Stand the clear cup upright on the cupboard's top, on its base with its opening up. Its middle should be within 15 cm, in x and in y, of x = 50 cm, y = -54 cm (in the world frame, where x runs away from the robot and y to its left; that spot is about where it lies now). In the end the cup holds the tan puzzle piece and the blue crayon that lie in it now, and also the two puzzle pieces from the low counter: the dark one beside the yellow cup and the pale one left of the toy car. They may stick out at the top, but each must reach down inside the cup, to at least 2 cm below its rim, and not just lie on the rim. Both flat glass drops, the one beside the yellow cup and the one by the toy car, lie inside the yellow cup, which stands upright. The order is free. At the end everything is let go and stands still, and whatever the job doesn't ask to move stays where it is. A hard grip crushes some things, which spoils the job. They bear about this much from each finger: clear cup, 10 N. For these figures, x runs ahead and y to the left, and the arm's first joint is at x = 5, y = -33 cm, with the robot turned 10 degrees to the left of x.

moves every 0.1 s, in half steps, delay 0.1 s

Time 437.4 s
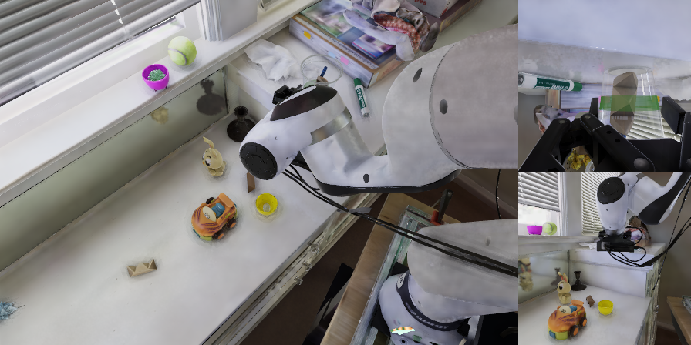C559 R537642393540541582410501543070e572539273

R497500501500500500518
R497500501500500500515
R497500501500500500506
hold
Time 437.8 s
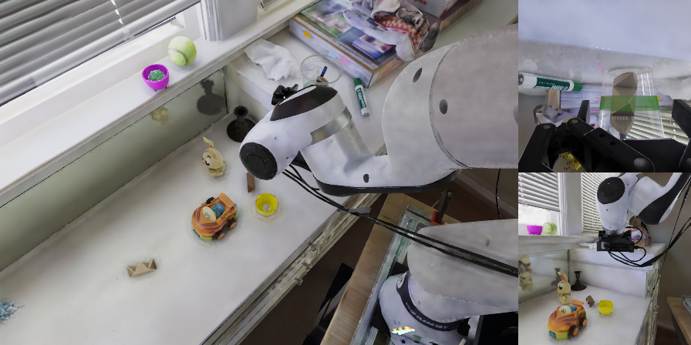C559 R537642393540541582410501543088e572539273

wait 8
R488488480
R479476459
R455472428493494496500
R437468404490486490500
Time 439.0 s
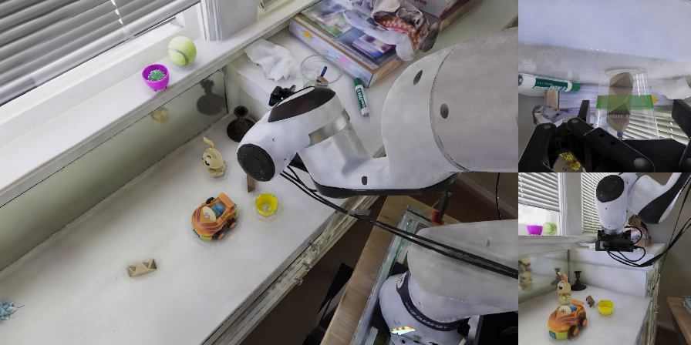C559 R533642390539542582409501542088e573539270

R422478393478470479500
R419492394471460470500
R422510402463452464500
R424524410457448462500
